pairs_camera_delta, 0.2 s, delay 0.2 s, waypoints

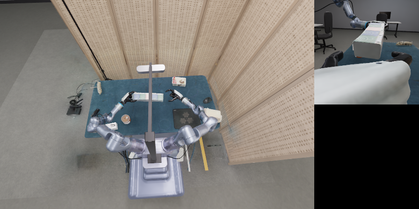R 102 -77 1239, -97 21 -9, -23 -87 44, 94, tips -1 75 137, -8 155 143, -18 87 88, -34 86 78, -51 86 70. L -194 -66 1217, 98 0 -18, 9 -87 49, 68, tips -8 90 123, 2 146 142, 15 85 91, 30 85 78, 46 87 67. Camera 1300, 0 -46 -89

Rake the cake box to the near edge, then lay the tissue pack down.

R: position x=-54 y=+11 z=-2 rotation rx=+0.1 ry=+0.2 rz=-0.2 grip=+5 thumb thumb_x=+0 thumb_y=+1 thumb_z=-1 index index_x=+0 index_y=-1 index_z=+0 | L: position x=+2 y=+0 z=+0 rotation rx=-0.2 ry=+0.4 rz=-0.1 grip=-44 thumb thumb_x=+0 thumb_y=-2 thumb_z=+2 index index_x=+0 index_y=+0 index_z=+0
